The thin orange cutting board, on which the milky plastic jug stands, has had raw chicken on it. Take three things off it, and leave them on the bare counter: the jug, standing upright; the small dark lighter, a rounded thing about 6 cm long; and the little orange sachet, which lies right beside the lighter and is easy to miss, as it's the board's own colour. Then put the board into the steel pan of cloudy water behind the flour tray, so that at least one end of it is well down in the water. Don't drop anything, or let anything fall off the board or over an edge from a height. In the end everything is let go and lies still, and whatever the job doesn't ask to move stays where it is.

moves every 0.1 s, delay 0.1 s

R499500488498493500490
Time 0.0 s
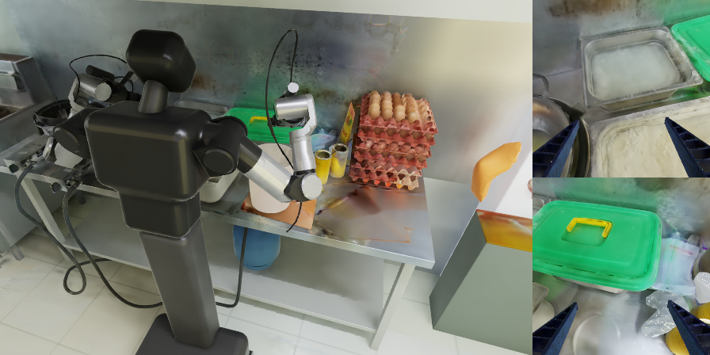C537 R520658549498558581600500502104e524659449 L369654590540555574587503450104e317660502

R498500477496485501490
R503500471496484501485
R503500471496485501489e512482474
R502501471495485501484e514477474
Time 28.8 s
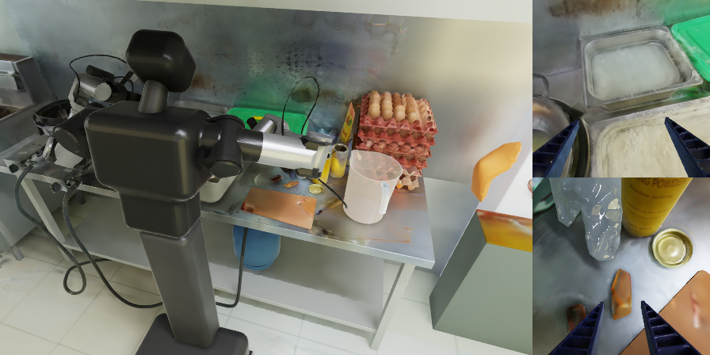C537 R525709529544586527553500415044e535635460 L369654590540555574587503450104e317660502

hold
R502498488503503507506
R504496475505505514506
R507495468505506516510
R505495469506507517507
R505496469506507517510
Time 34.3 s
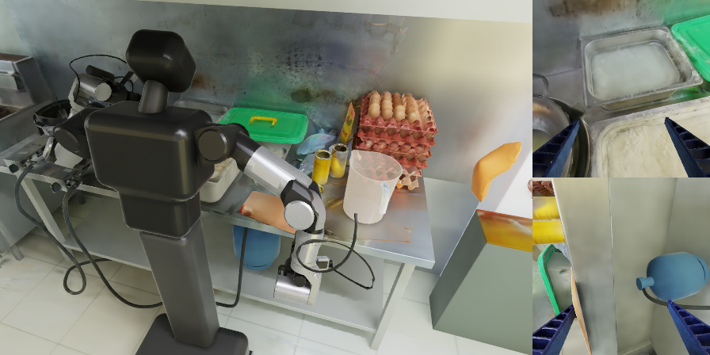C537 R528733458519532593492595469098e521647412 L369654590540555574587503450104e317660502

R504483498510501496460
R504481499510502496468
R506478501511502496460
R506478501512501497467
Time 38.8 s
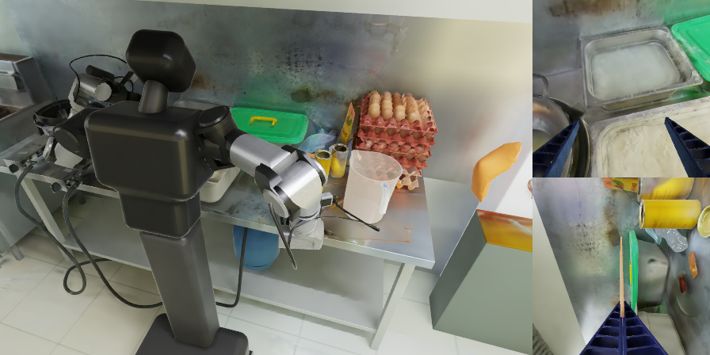C537 R527673485514500599500600500003e513612392 L369654590540555574587503450104e317660502

R488489533e501502500
R493492522
R492493522500498500498
R491493529
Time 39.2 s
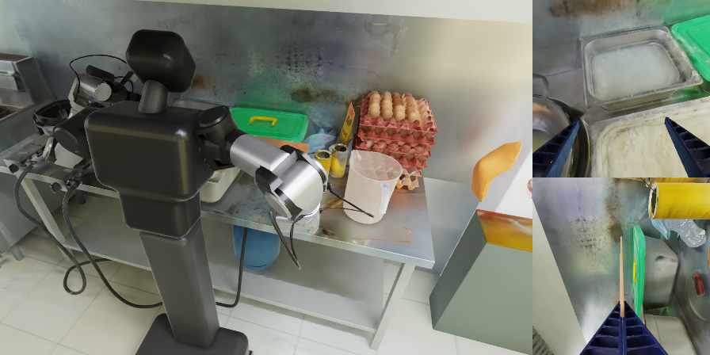C537 R524670497513500599500600500003e514612393 L369654590540555574587503450104e317660502

R488488535501497500498
R492491522
R492492522
R490493529
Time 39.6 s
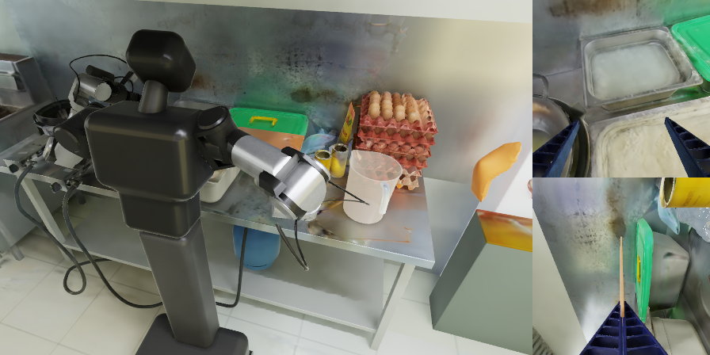C537 R520667507511500599500600500003e516615394 L369654590540555574587503450104e317660502

R488488535500498500498
R492492522
R491493522501499499498e497521500
R489495528500499498498e494534500
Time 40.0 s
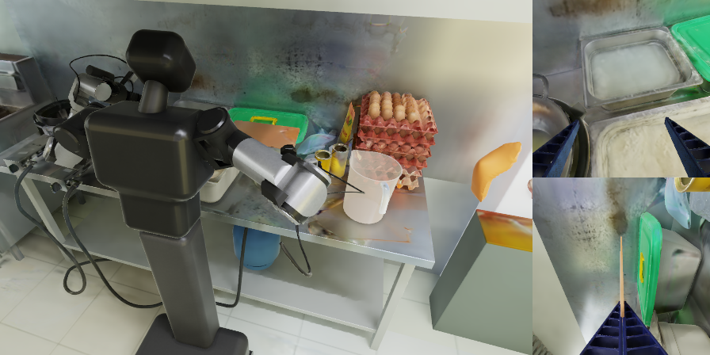C537 R517664518509500600500600500003e517621396 L369654590540555574587503450104e317660502

R486491534
R491494522
R489495522500500499498
R488501527499500498498
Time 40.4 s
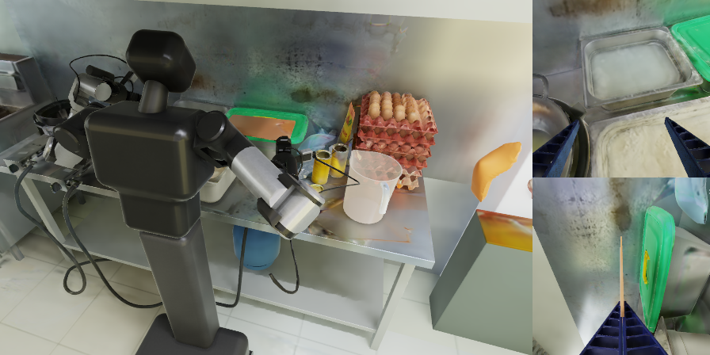C537 R513662529509501600502600499003e514635397 L369654590540555574587503450104e317660502

R489493521e470552507
R491494521501500499498e531494524
R494498516
R487506523496500497498e549477536
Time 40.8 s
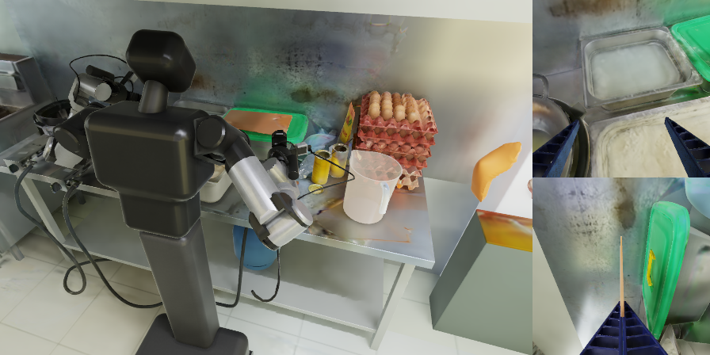C537 R510660538509499600504600501003e511649402 L369654590540555574587503450104e317660502

R483504529497500497498
R480499533499499497498
R486500522
R488501522499499498498
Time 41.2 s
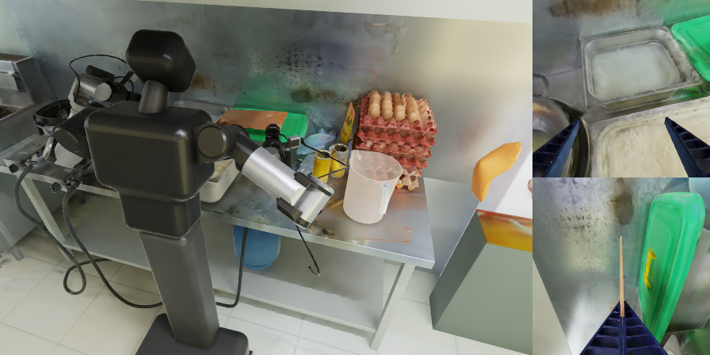C537 R505660549511501599507600498003e526645418 L369654590540555574587503450104e317660502

R487502528498500497498
R482498533499499496498
R488499522500499497498
R488499522500499498498
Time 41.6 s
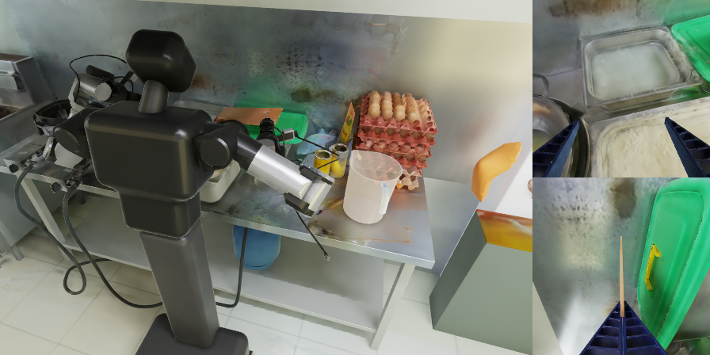C537 R500660560511502599511599496003e530648432 L369654590540555574587503450104e317660502

R487502528499500497498
R483498534500500497498
R489500522
R489499522499500497498
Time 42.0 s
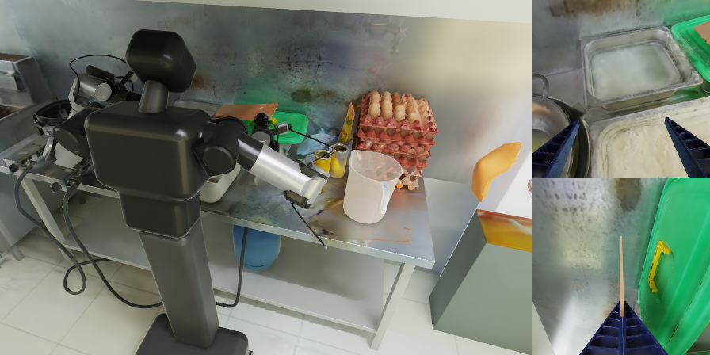C537 R495660570511503599514599496003e529653445 L369654590540555574587503450104e317660502

R487501528498500496498
R483497534500500497498
R490500522
R486501519499500496498
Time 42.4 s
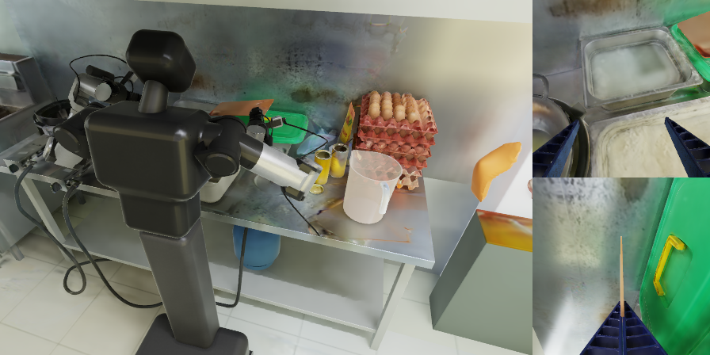C537 R490659581512503599517598495003e526656457 L369654590540555574587503450103e317660502

R481502524497500493498
R476499527498499493498
R473500523498499492498
R469503518497500490498
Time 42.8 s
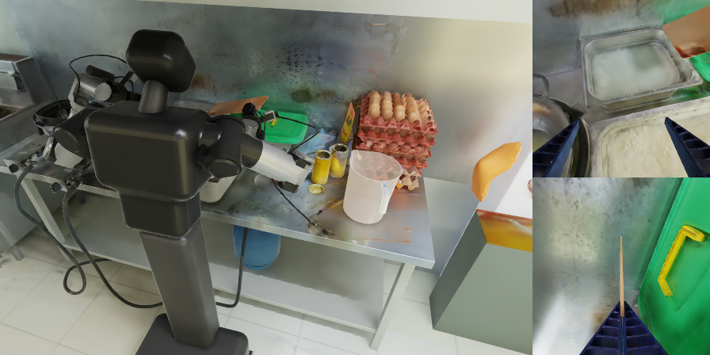C537 R483660590513505599526596491003e521657469 L369654590540555574587503450103e317660502

R466502516497499489498
R465502514496499488498
R465502513496500488498
R466502511497499489498
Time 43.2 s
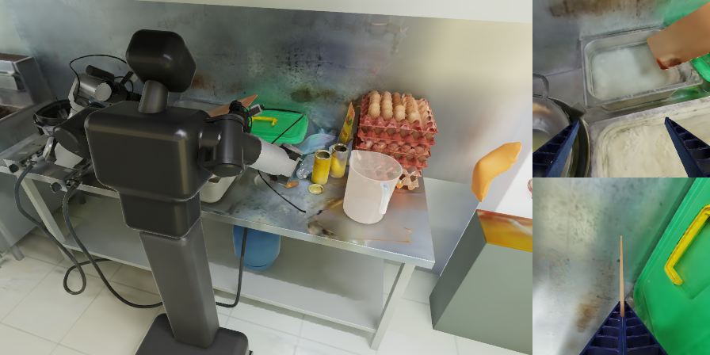C537 R470661597514509599541590486003e512658482 L369654590540555574587503450103e317660502

R477502508498499492498
R482502506498500493498
R483502506498500493498
R482501506498499494498
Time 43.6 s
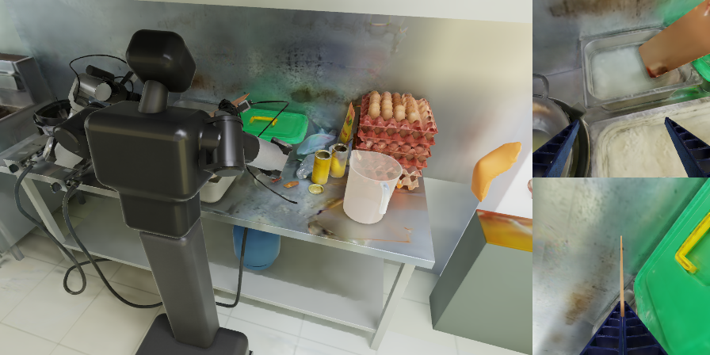C537 R460661600515511598551584483003e505657490 L369654590540555574587503450103e317660502

R487501505498500495498
R488501504499500496498e494490512
R490501503499499496498e496489511
R493500503500499496498
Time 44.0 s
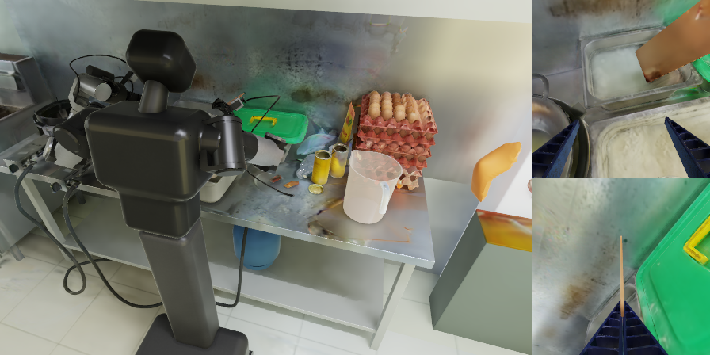C537 R455662601516512598555581481003e500655494 L369654590540555574587503450103e317660502

R496501503
R494501502499500498498
R494500502499500497498
R494500502
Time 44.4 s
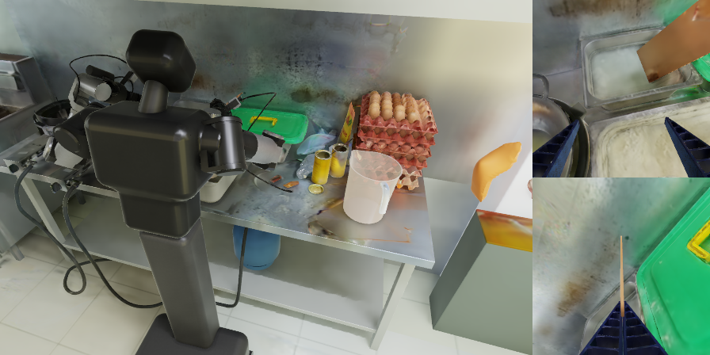C537 R453662602516513598558579480003e499654497 L369654590540555574587503450103e317660502

R496501502e499493506
Re501493505
hold
R502501500
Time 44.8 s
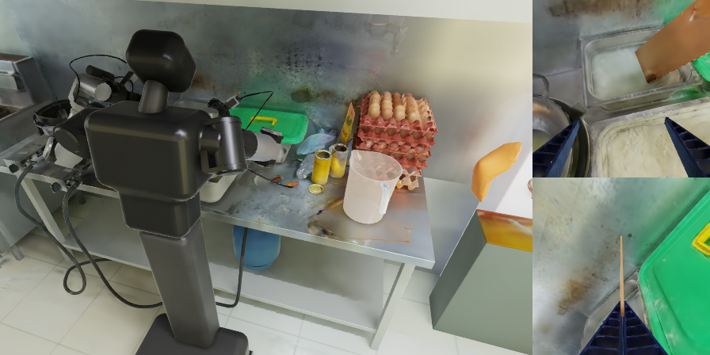C537 R451662603516513598559578480003e498652498 L369654590540555574587503450103e317660502

hold
hold
hold
hold
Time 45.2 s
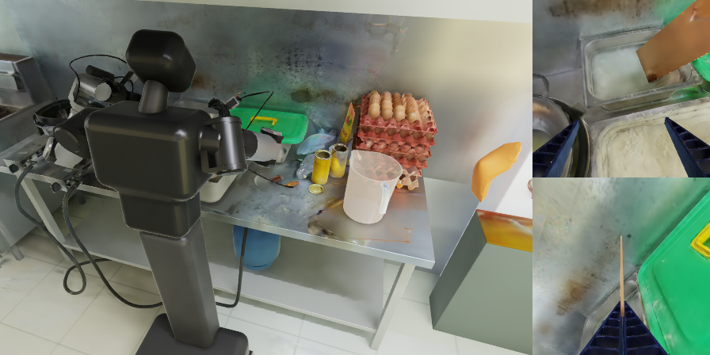C537 R451662603516513598559578480003e498652498 L369654590540555574587503450103e317660502

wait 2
R495511502499500496498
R491521503498500493498
R488526502497500493498
R491523502498500494498
R494517502499500496498
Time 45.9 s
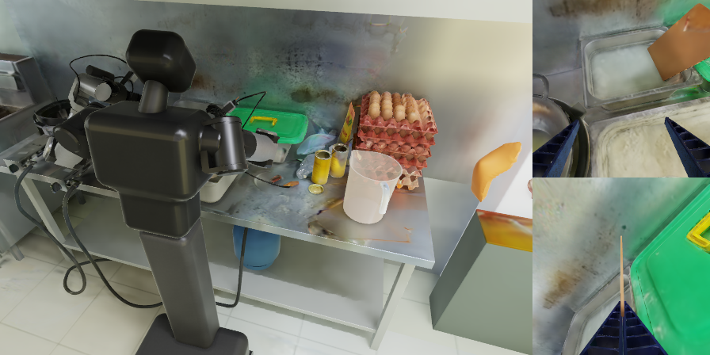C537 R448670604517514598565572478003e494654499 L369654590540555574587503450103e317660502

R497513501
R499507500499500500518
R499504499499500500518
R500502499500500500513
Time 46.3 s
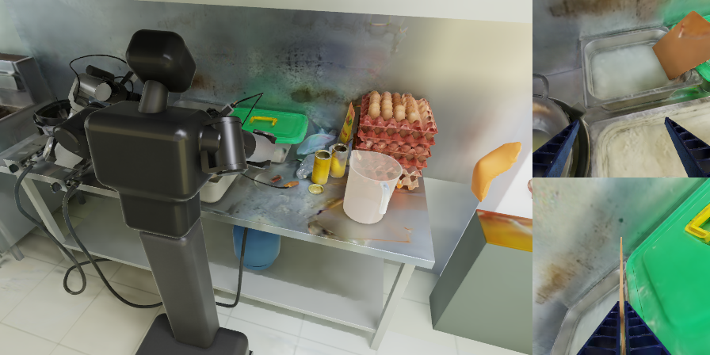C537 R447674604518514597567571478013e492655499 L369654590540555574587503450103e317660502

hold
R499503499
R500503499
R500502499e501497502
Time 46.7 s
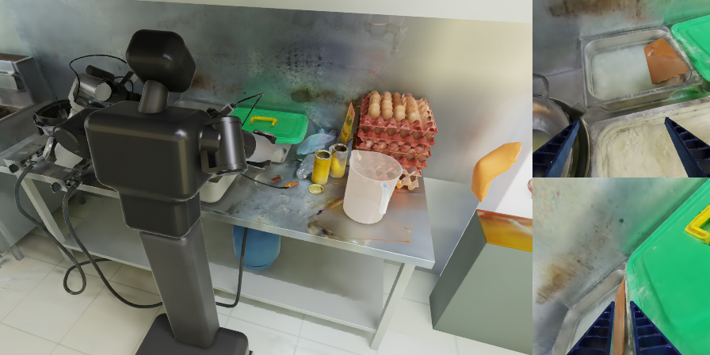C537 R447673604518513598567571478020e492655499 L369654590540555574587503450103e317660502

R497495486e505497500
R495485474
R493490479
R495489479
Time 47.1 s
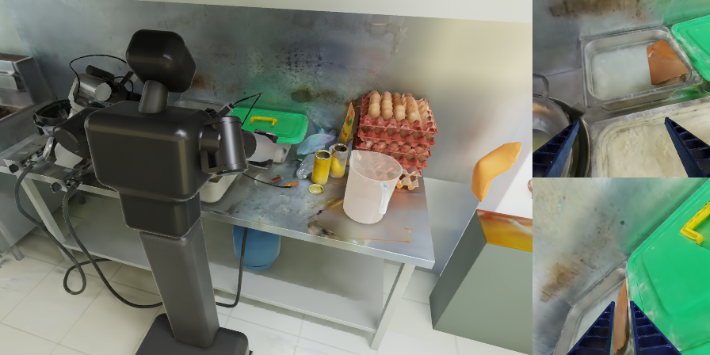C537 R446671598518513597567571478020e494654499 L369654590540555574587503450103e317660502

R496484473
R494467479500499500540
R497454490499499500540
R499463498501500501526
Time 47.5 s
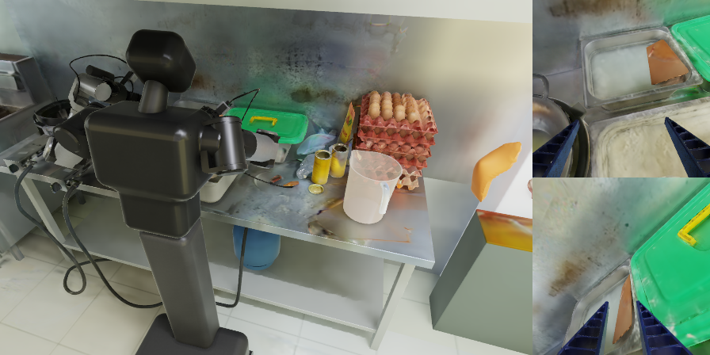C537 R445662590518515597568569477043e495654498 L369654590540555574587503450103e317660502

R499487499501500502507
hold
hold
hold
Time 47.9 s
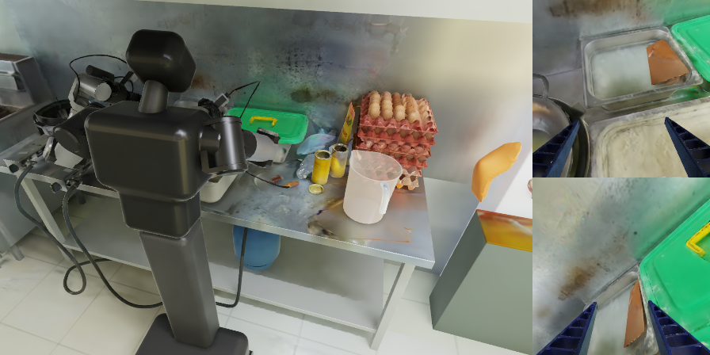C537 R444656589517514597568570478060e495653499 L369654590540555574587503450103e317660502

hold
hold
hold
hold
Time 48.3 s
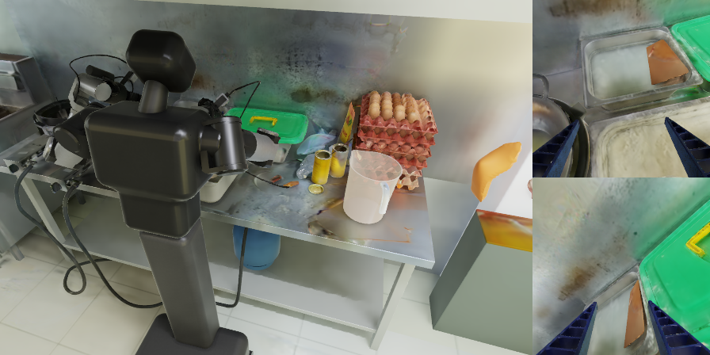C537 R445656589517514597568570478060e495653499 L369654590540555574587503450103e317660502

hold
hold
hold
hold
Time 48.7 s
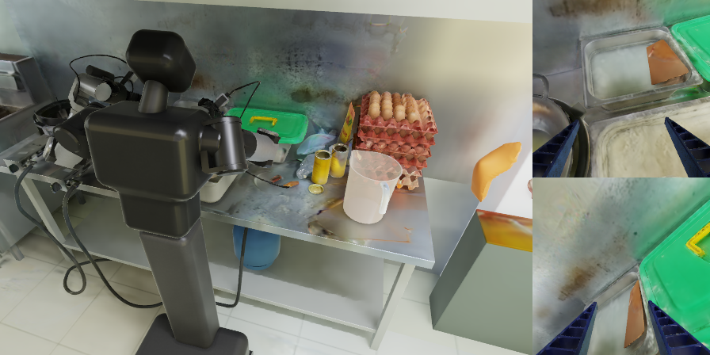C537 R445656589517514597568570478060e495653499 L369654590540555574587503450103e317660502

hold
hold
hold
hold
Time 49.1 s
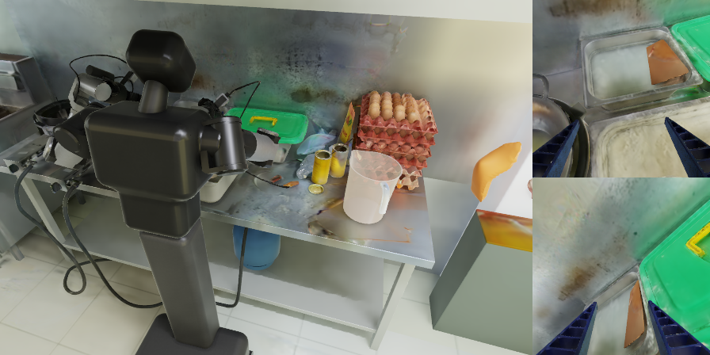C537 R445656589517514597568570478060e495653499 L369654590540555574587503450103e317660502

done
